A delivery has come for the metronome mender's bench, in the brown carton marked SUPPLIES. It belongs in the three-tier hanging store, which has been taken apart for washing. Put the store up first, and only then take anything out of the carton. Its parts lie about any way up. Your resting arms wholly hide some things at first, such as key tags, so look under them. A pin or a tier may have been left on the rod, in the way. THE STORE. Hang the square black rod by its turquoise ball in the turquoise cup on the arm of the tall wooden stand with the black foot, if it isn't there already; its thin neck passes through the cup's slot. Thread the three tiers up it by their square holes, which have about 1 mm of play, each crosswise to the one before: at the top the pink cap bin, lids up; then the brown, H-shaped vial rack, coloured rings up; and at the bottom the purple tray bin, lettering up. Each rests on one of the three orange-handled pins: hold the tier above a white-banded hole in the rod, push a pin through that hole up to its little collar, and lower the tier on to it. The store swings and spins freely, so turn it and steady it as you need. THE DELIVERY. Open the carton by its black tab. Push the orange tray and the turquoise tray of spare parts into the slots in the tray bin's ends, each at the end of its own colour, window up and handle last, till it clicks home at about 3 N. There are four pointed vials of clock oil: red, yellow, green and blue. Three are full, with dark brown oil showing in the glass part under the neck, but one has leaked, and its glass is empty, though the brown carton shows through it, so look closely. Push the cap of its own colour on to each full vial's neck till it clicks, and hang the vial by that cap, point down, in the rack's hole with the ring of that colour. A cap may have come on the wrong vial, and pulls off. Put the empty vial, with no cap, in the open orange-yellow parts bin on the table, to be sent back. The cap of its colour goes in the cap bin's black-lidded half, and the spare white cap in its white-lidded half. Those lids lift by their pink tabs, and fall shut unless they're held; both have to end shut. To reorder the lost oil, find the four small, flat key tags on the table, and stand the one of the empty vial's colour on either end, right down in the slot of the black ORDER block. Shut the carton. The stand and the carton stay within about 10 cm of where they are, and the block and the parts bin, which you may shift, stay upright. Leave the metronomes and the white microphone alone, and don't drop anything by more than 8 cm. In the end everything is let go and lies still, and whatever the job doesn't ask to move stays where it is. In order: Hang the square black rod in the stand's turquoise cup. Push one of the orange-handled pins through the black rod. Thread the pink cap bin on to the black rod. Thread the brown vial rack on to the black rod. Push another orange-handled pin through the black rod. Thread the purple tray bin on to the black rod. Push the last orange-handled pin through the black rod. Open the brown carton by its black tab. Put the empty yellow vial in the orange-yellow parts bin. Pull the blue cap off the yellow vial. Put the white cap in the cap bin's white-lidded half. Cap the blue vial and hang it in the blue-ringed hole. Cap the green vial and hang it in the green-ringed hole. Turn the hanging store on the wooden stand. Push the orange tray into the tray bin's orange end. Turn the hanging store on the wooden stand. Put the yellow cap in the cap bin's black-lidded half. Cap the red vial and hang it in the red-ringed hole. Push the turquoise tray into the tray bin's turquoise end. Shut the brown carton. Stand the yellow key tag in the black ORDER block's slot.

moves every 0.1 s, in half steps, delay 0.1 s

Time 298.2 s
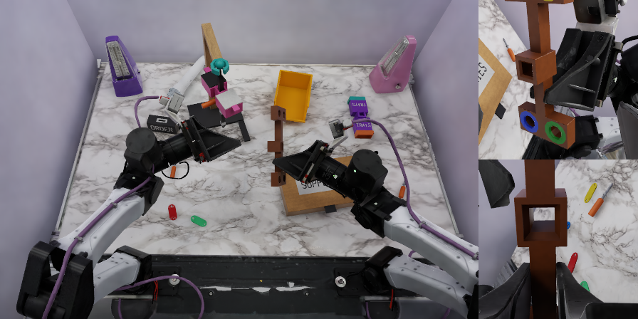C559 R528674358422505562542578546014 L504660361588490546518416449083

R533406532505526543490 L550474512478478464500
R536392536506526546490 L547468514479474461500
R533394532508524542490 L541468512482476464500
R535386537508526546490 L553452506483478458500
